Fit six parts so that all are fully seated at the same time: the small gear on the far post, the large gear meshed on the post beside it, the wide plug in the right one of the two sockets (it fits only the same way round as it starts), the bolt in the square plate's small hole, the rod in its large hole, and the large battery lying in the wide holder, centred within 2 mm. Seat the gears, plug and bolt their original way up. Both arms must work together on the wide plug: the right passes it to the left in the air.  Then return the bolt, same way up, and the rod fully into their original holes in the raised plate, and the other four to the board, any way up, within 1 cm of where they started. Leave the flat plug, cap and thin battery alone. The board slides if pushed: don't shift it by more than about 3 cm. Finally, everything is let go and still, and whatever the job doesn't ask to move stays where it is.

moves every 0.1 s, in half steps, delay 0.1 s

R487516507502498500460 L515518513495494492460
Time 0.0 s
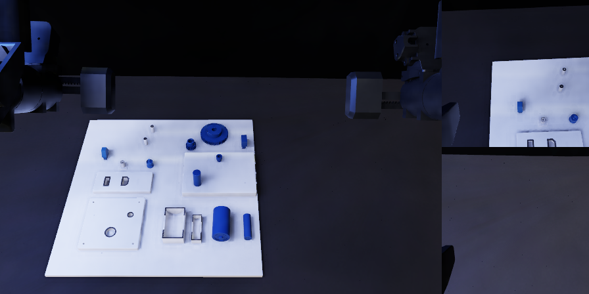C550 R565608368502566575600500498086 L440607371500567575600502497086

R473530512504498500460 L528536526487488481460
R452556522506496500460 L553564546479478466460
R440570529508496501477 L567578561473472458480
R427584534508494501500 L575590568470468453500
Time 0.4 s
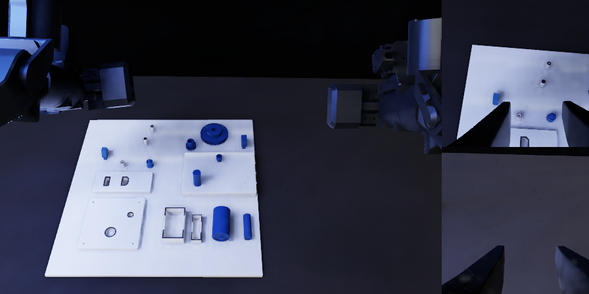C550 R558616371500564577600500500028 L447617378504574567599487509029

R425586536508496501500 L571588568470468453500
R425588536510494501500 L556564551477476464500
R425588536510494501500 L541544535484484475500
R425590536510494501500 L521518518493494489500
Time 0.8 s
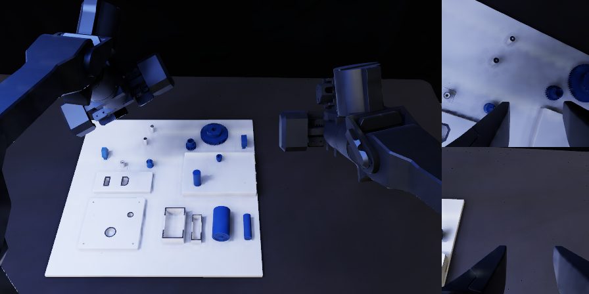C550 R543634378496559581600500504026 L460633389513584553588465532029

R425588536510494501500 L508506507
R425586536510494501500 L502496502
R425586538510494501500
R423578536510494501500
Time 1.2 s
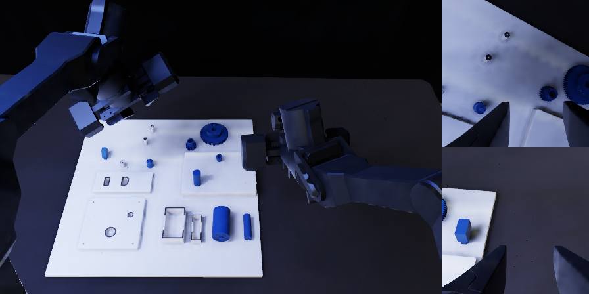C550 R528652385493554584600499509026 L462635390515585551586464535029

R425572536510494501500
R442548530508496503500
R456528521506498502500
R479510512
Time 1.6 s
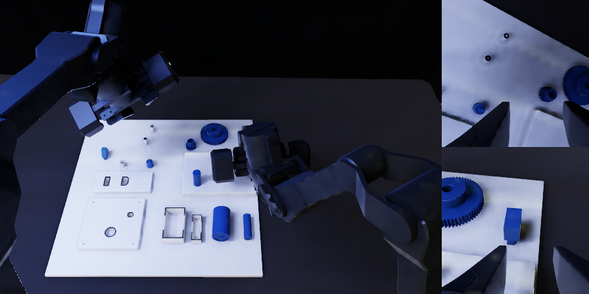C550 R515665392489549587599499513026 L462635390515584552586464535029

R494504504
hold
hold
hold
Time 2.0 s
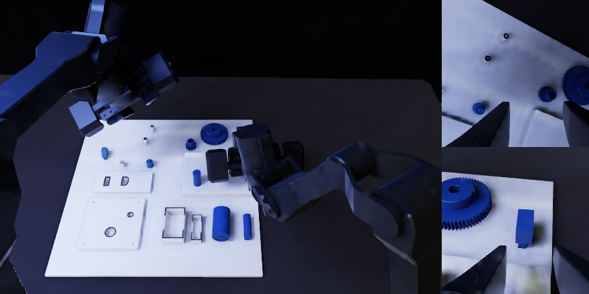C550 R513666392489548587599500513026 L462635390515584552586464535029

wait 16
R496512520
R493524536502502502500
R493524542
R495520536
R496510522
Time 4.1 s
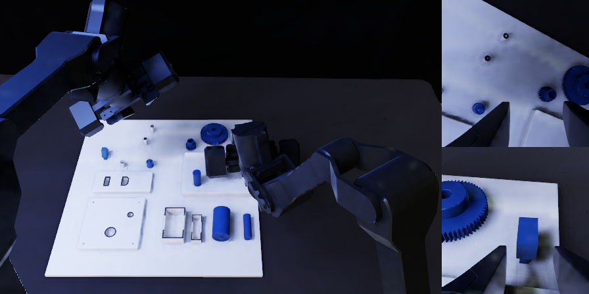C550 R512670399490547588599500511026 L462635390515584552586464535029

R499502508
hold
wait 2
R498500500500500500495
R500500500500500498495
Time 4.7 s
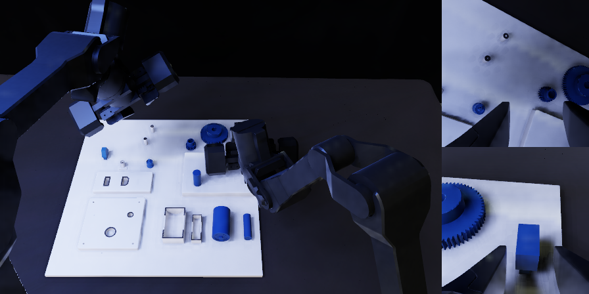C550 R512671400490547588599501511025 L462635390515584552586464535029

R500500500500500500495
R500500500500500500495
R500500500500500500495
R500500500500500500495
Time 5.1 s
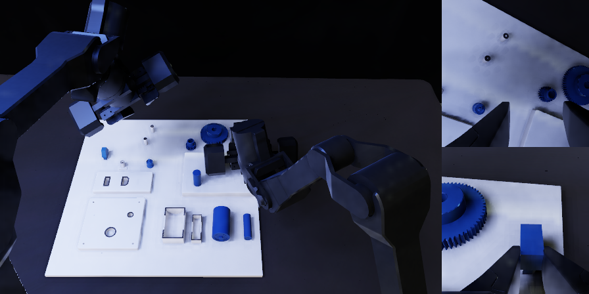C550 R512671400490547588599500512012 L462635390515584552586464535029

R500500500500500500495
hold
hold
hold
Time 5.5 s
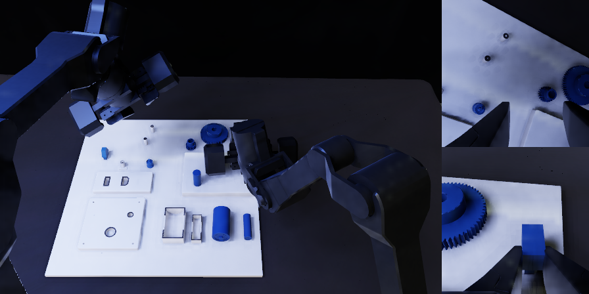C550 R512671400490547588599500512009 L462635390515584552586464535029

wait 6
R500478500
R500456500
R490432493
R479418488
R448428472513480483500
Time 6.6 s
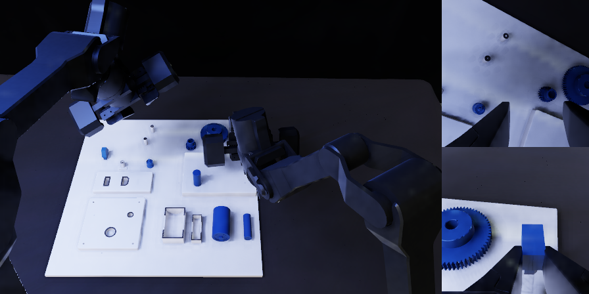C550 R511661400490547588599500512009 L462635390515584552586464535029

R425444462527460466500
R404456450534450456500 L516504503496496494500
R396454448533452458500 L530510506493492487500
R404466466529460464500 L543512509489490483500
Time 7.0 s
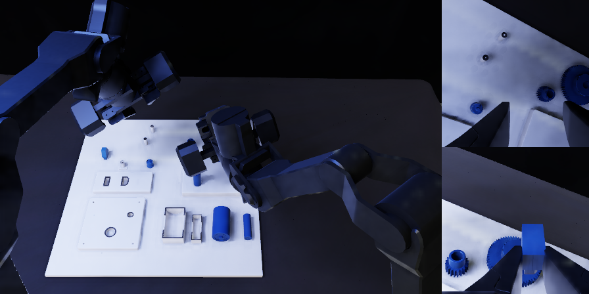C550 R495650392475536590590475535009 L463635391516585551585463537029

R415476487524466470500 L547512512487490481500
R441490515513482483500 L543514509489490483500
R460500529504494494500 L538510507491490485500
R482502521 L522506504494494494500
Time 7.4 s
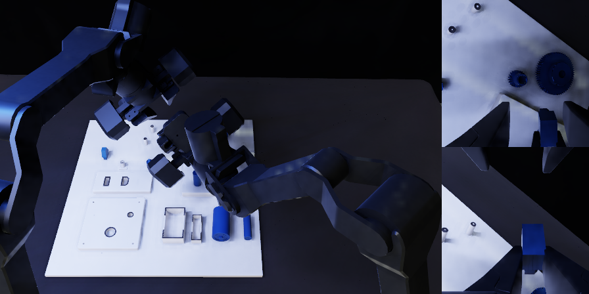C550 R480646391462529588576455548009 L472638393522586545577456546029

R495502508 L508500503
hold
hold
hold
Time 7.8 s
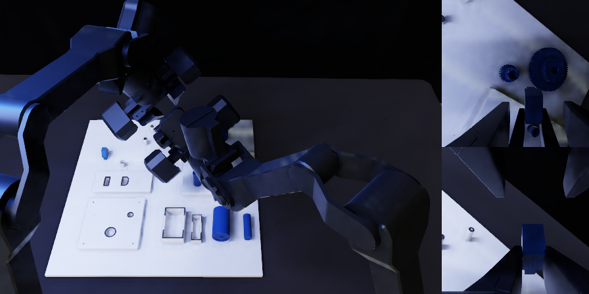C550 R479646393462529588576455547009 L474638393523587544576456548029

hold
L503518510502500500500
L510536521504502500500
L515540517
L515534507
L510516501
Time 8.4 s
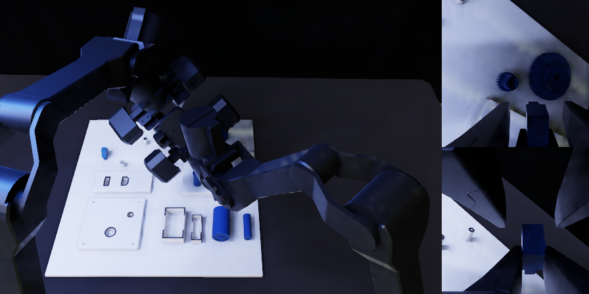C550 R479646393462529588576455547009 L476644396523586546576455546029

L504508500
hold
hold
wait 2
L500500500500500500477
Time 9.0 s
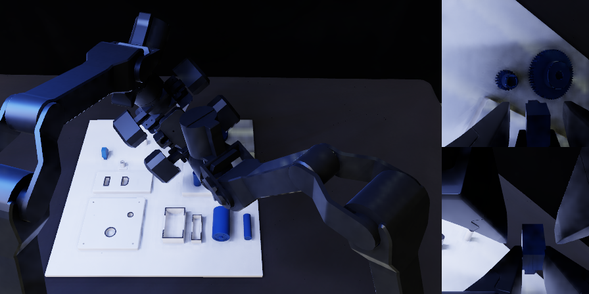C550 R479646393462529588576455547009 L477646396523586545576455546029

L500500500500500500477
L500500500500500500490
hold
hold
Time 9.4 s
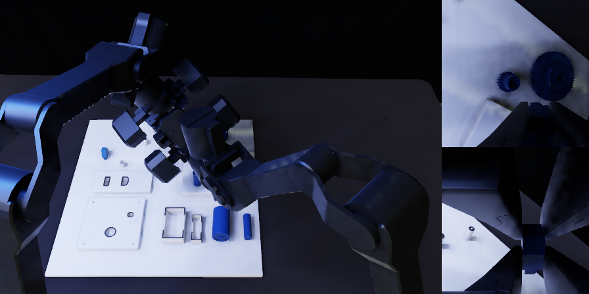C550 R479647393463529588576455547009 L477646396523586546576455547009

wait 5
R500500500500500500520
R500500500500500500520
R500500500500500500512
hold
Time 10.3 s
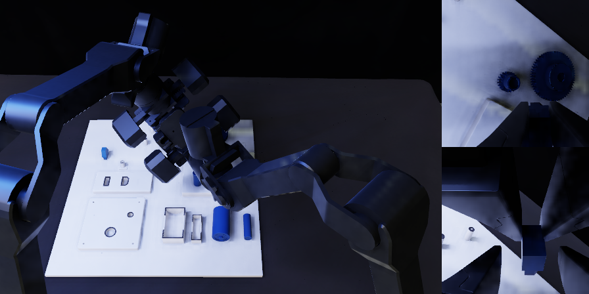C550 R479646393462529588576455547030 L477646396523586546576455547009

hold
hold
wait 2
R508494481
R517488461
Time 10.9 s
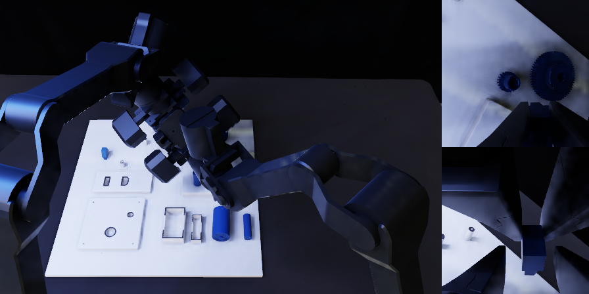C550 R479646392462530588576455548027 L477646396523586546576455547009

R544482445496506502500
R569476441494512506500
R598478454487520509500 L487510489497508508500
R617480467481526513500 L474520478497516514500
